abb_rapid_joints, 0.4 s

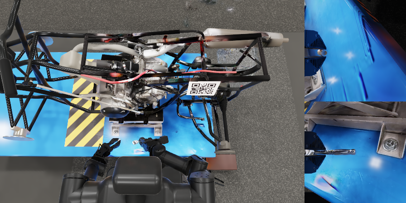R joints -17 -16 71 -73 -148 -30 -23, 309 25 85, 27 38 -88, -91 -21 -37, 10. L joints -1 11 -4 -36 162 19 25, 323 202 19, 54 -47 -70, 65 76 0, 14. Camera 70 -50 1626, 33 0 -94, 0 -100 0
T_ROB_R: MoveAbsJ [-16.7,-16.4,70.7,-72.6,-147.5,-29.6,-22.7], vmax, fine, tool0;
T_ROB_R: g_MoveTo 9.9;
T_ROB_L: MoveAbsJ [-1.0,10.7,-4.0,-36.5,162.2,18.7,24.7], vmax, fine, tool0;
T_ROB_L: g_MoveTo 14.3;

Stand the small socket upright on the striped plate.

T_ROB_R: g_MoveTo 0.0;
T_ROB_L: MoveAbsJ [2.1,10.9,-3.1,-42.9,162.4,15.4,25.7], vmax, fine, tool0;
T_ROB_L: g_MoveTo 0.0;
